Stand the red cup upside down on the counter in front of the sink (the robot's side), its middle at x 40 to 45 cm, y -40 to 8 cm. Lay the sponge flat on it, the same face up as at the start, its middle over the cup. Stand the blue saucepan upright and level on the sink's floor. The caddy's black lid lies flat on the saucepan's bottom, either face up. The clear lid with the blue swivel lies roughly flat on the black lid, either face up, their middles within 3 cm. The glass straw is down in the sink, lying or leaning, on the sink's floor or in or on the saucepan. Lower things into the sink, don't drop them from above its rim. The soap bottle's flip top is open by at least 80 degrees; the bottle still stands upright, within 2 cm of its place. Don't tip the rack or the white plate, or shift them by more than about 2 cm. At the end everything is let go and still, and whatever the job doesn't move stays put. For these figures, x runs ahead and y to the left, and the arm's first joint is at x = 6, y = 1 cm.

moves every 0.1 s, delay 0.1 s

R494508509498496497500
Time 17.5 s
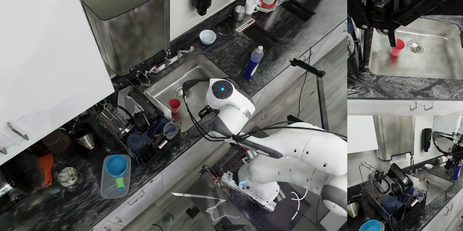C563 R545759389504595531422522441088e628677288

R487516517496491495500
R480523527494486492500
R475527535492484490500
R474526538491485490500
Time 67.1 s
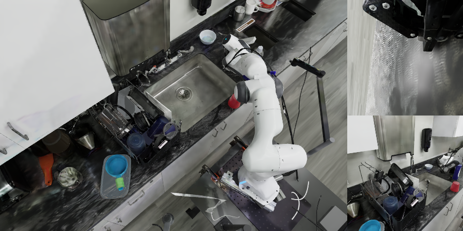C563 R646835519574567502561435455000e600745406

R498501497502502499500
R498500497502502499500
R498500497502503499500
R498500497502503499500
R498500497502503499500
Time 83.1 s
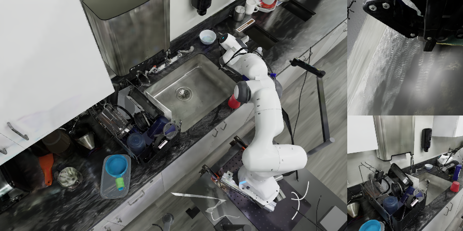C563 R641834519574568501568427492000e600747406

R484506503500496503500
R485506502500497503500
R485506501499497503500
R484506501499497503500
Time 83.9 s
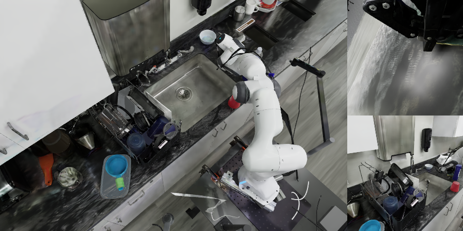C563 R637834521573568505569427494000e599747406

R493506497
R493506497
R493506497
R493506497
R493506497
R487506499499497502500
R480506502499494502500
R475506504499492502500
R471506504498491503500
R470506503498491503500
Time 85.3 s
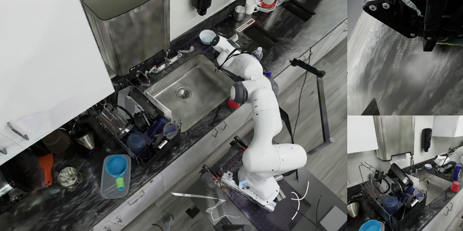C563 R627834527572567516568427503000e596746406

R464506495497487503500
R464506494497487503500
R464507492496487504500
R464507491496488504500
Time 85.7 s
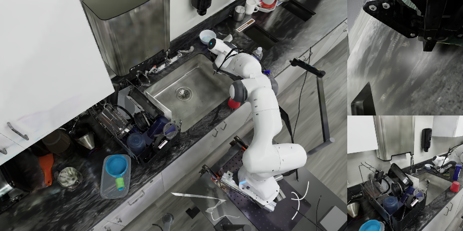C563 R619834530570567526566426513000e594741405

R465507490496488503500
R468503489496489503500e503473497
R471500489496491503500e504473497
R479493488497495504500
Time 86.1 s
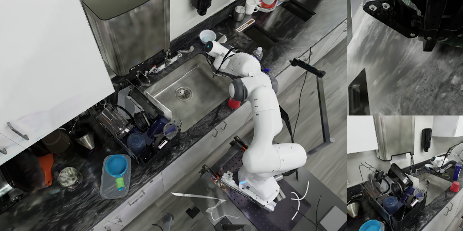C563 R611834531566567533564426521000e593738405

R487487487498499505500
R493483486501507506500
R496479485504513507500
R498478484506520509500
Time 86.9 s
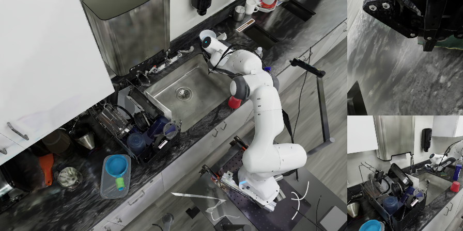C563 R605830528563573526576435498000e592734404

R498482487509528509500
R497484487509528509500
R496485488509528509500
R496487489509528509500
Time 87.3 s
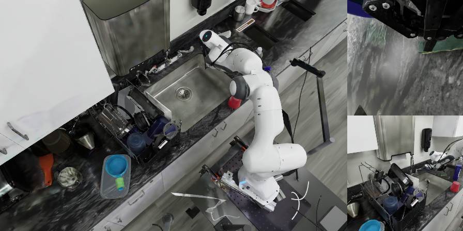C563 R604827525561577518579444473000e592734404

R496489489509529509500
R495491490509529509540
R495492490509529509540
R495492491509528509540
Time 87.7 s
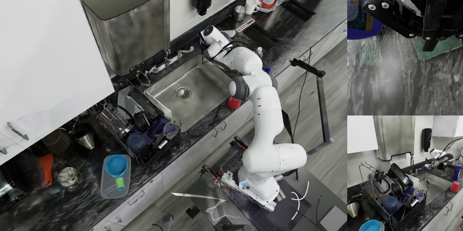C563 R602825523558581512574454452007e592735404

R495492491509528509540
R495492491509528509540
R495492490509528510540
R496493490509528510540
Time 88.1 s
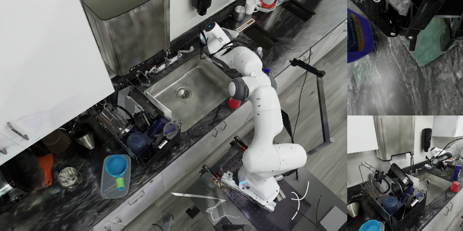C563 R600824522552585506562467429049e592737405

R497493490509529510539
R497492489508529510530
R496491489508528510521
R495491488508528510512
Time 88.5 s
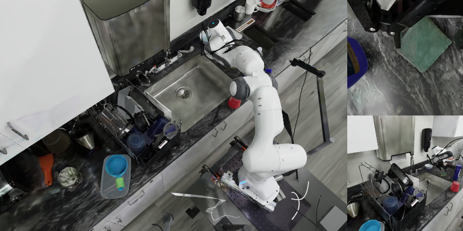C563 R599825521546589504547479414081e593737405

R495490488508528510500
R495488488509528510500
R494487488509527510500
R495487486507524509500
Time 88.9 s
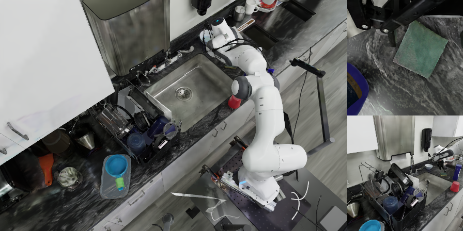C563 R597826521537593502522494403088e595735405

R496487485506521508500
R497487485503514506500
R498488486501509504500
R499488486499506502500
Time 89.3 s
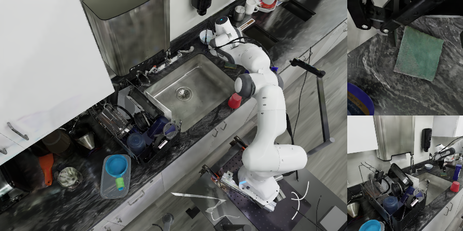C563 R597825520532595503508500400088e597732405

R499489487499504502500
R499489488499503502500
R499489489499503502500
R500490489498502501500
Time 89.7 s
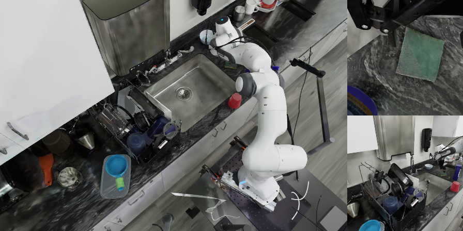C563 R596824520531595503505501400088e598729404

R500494490
R499500490
R499504492
R499505495
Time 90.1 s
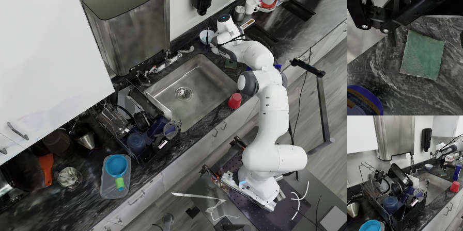C563 R596821518530595501504500400088e599726403

R500504498
hold
R501500502
R501499502
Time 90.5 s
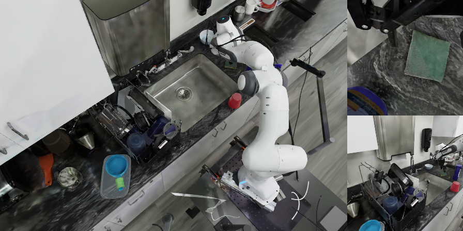C563 R596823516530595500504499400088e599725403

R501499503
R500499503
R500499503
R500500503
R500501502
R499502502
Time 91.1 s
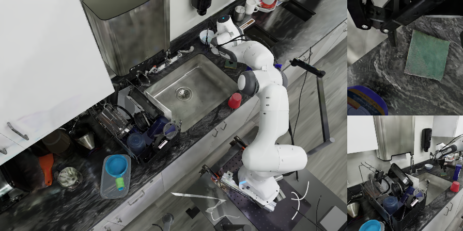C563 R597822517530595500504499400088e599725403

R499503502
R499503502
R499502502
R499502501
hold
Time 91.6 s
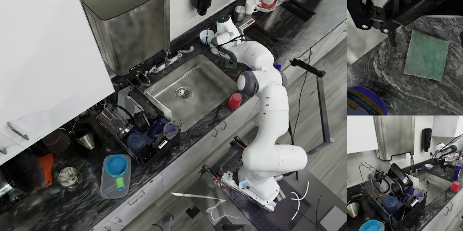C563 R596822517530595500504499400088e599726403

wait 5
R506509502502505502500
R510519504504509504500
R512527505505512505500
R512530507505512506500
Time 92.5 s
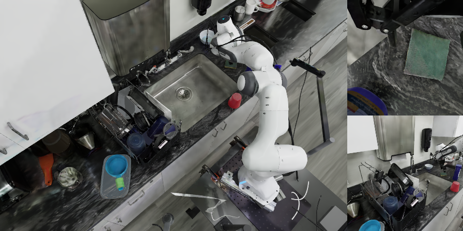C563 R598825517529596500499500400088e599728404

R509528507505511505500
R506523508505509505500
R502518508505507504500
R500514507504505503500
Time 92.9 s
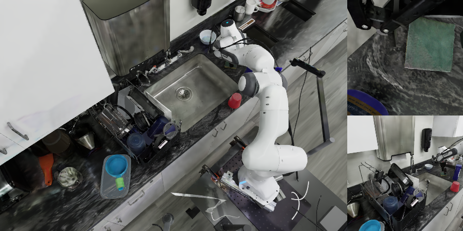C563 R601832517526596500493502400088e601732405

R499512506503504502500
R499512505503504502500
R499512505503503502500
R498512505503503502500
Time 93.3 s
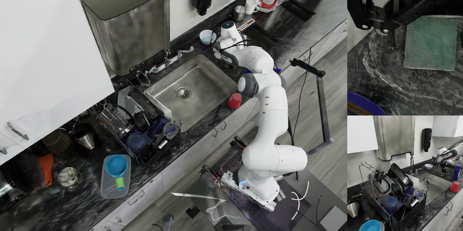C563 R601835518526597500491502400088e601734405

R498509505503503502500
R499506505503503502500
R499503506503503501500
R499502505503503501500
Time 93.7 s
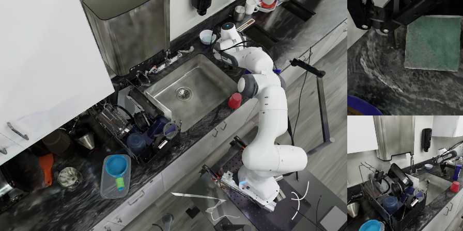C563 R601838518525597500491502400088e601736405

R498502505503503501500
R498502504503502501500
R499502503502502501500
R499501502
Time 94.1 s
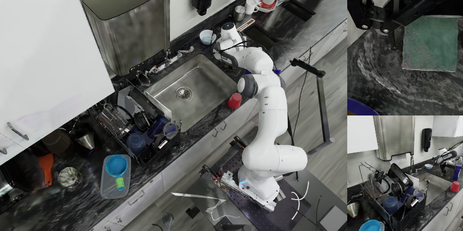C563 R600838519524597501489504401088e601736405

R500501500
hold
hold
hold
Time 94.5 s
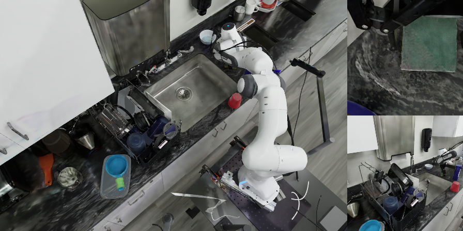C563 R600838519524597502488505401088e601736405

hold
R500500500500500500460
R500500500500500500460
R500500500500500500460
R500500500500500500460
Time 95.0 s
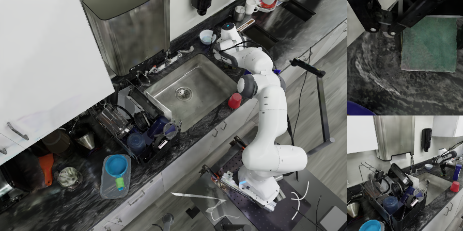C563 R600838519524597502488505401066e601736405

R500500500500500500460
R500501499500500500460
R500500499500500500460
R500500499500500500460
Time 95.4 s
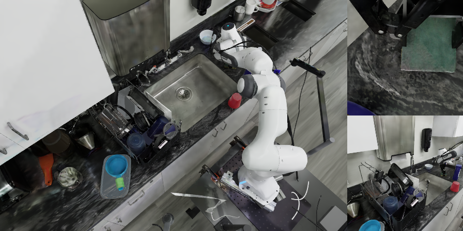C563 R600838519524597502488505401062e601736405

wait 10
R499486498
R498471496
R489464486500504500490
R481461477499508500490
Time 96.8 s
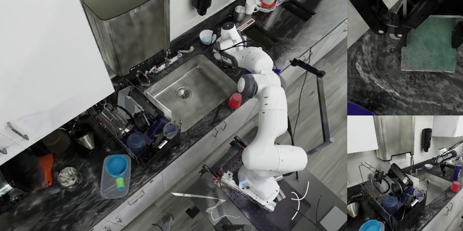C563 R600835519524597503487506401062e601732405

R473462467499511500490
R478472471498508500490
R476475467498509500490
R475478465498510500490
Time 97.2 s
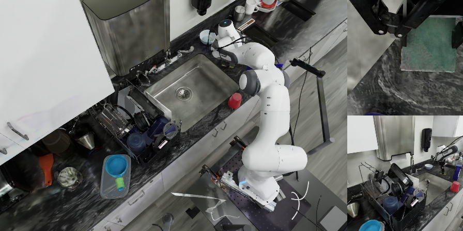C563 R593827513524597500477506403062e600722402

R471477462499512500490
R477480470499509500490
R476478468499509500490
R476477465499511501490
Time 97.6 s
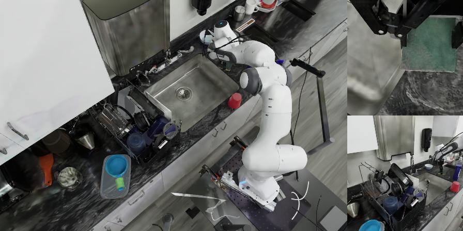C563 R587824505524597497468506406062e598714399

R474475461499513501490
R479478469500509500490
R482477466500511500490
R484476462500513500490
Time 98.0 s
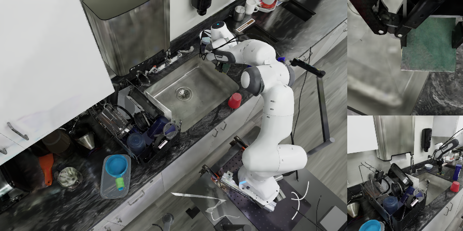C563 R581820496523597494456505410062e597706395

R484476459500515500490
R488475455500516500490
R492474452500517500490
R495475456500515500490
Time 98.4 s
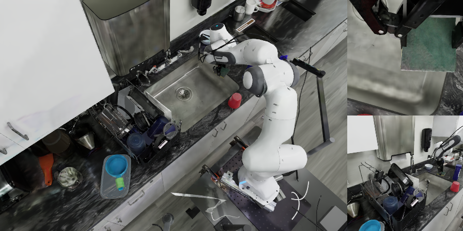C563 R577816483522597489440505420062e596696389

R501476455500516500490
R506477454501517500490
R508479459501516500490
R513481458501516500490
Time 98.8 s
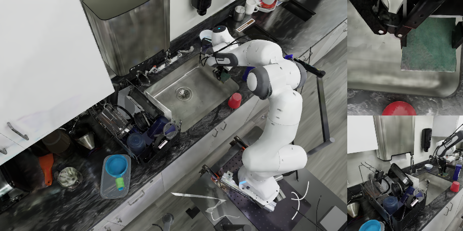C563 R578812470520597485426505433062e597688381

R515483457501516501490
R515484460501515501490
R518487460501515501490
R521489460501515500490
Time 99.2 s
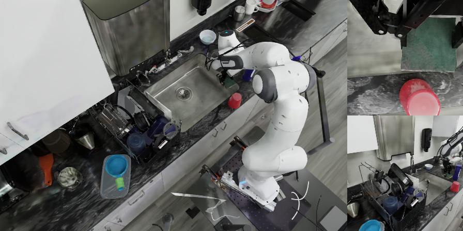C563 R584810458517597482415505447062e600681374

R523491460501515500490
R515491472501510500490
R514494476501509500490
R512496480501508500490
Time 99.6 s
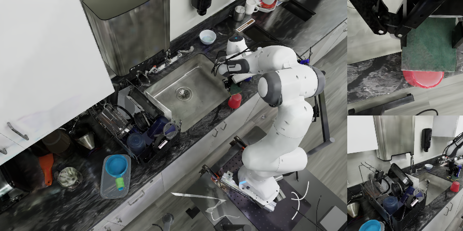C563 R592810448514597479408505460062e601676367

R511498481501507501490
R510498484501506501490
R507496490501504501490
R502498496
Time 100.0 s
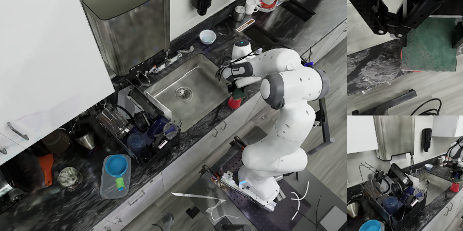C563 R596812442512597478405505468062e602674364

R498500501
R496501504
R496502506
R496503508
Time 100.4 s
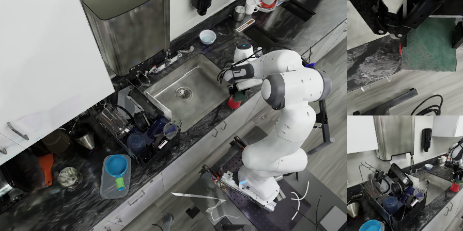C563 R597814439511597478405505470062e603673363

R496504509
R496506509
R496504510
R496502511
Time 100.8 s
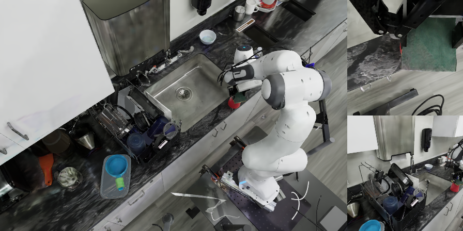C563 R597816438511597479404504471062e603674363

R496500511
R496498512
R496498512
R496498512
R497498511
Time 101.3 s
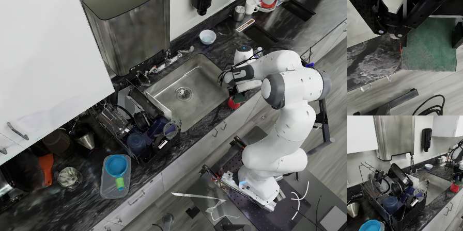C563 R597817438511597479404504471062e603674364

R497499509
R498500505
hold
hold
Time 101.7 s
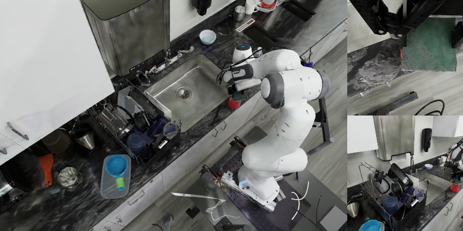C563 R596816441511597480405505469062e603675365

R502498498
R502498498
R502498498
R501498499
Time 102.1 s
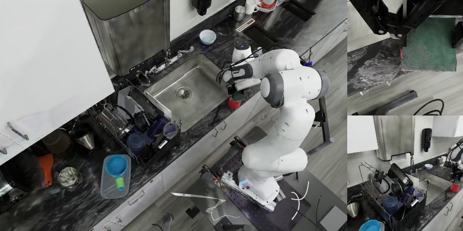C563 R596817441512597479405505469062e603675366

R501499499
hold
hold
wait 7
R500499499501501500526
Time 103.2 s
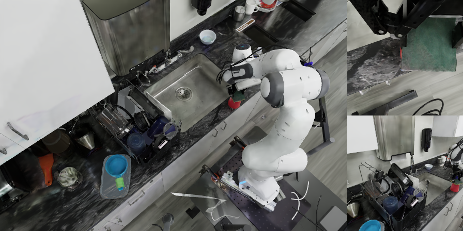C563 R596816441512597479405504468062e603675366

R500499499501501500526
R500499499501501500526
R500499499500500500520
R499500498500500500510
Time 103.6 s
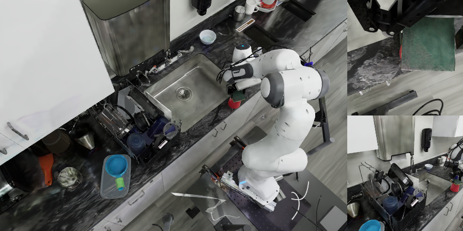C563 R596816441512597479405505468082e603675365

R499500498
R499501498
hold
hold
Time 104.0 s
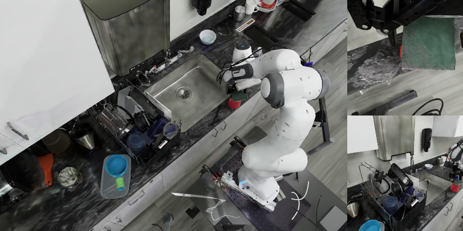C563 R596816441512597479405505468088e603675365

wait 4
R500500501
hold
hold
hold
R500484501
R500467501
R505447509504505500460
R511432517507509501460
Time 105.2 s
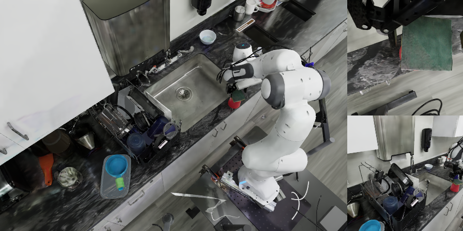C563 R596813442512597480405505469087e603673362

R518426527511515501461
R525427533513519501471
R529432537514522501481
R529436539514523501490
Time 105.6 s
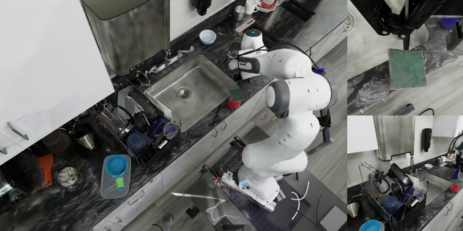C563 R601791451509599492402507482051e603669352

R528439540514524502500
R527440541514524502500
R527447546513524502500
R528453551512524503500
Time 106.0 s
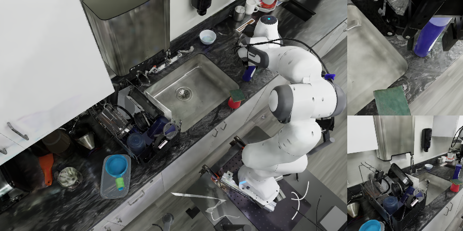C563 R611770464508599509401507509046e604667346

R525470551509521503500
R521485548505518503500
R516498544502514503500
R512506540500512503500
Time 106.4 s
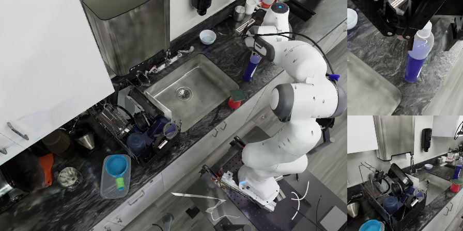C563 R617759476508598517404503527046e605667348

R510508535499510503500
R509507530499508503500
R508506525499506502500
R507505520498506502500
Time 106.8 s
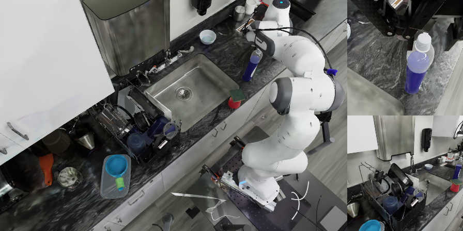C563 R619760483508598518406501533046e607669354

R506505517498505502500
R506505516498505502500
R506506516498505502500
R506506515498504502500
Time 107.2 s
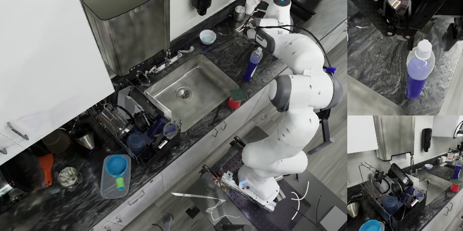C563 R621760487508598519407500537046e607671357

R504507512498504501500
R503507509498503501500
R502507507497502501500
R502506506497502501500
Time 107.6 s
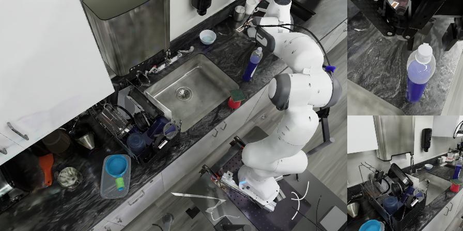C563 R621760489508598519408500538046e608672359

R502506506497502501500
R502505506
R501504505
R500503503
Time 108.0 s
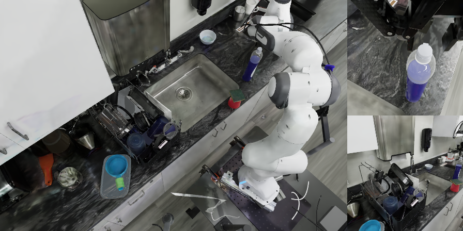C563 R622761490507598517408500540046e608672361

hold
R499499499
R499498498
R499498498
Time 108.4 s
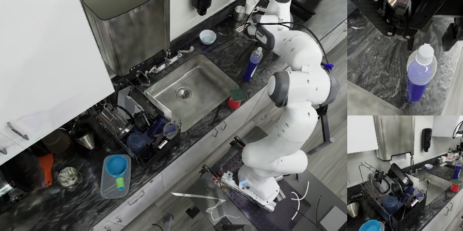C563 R622762491507598516408500540046e608673362

R499499498
R499499497
R499499497
R500499497
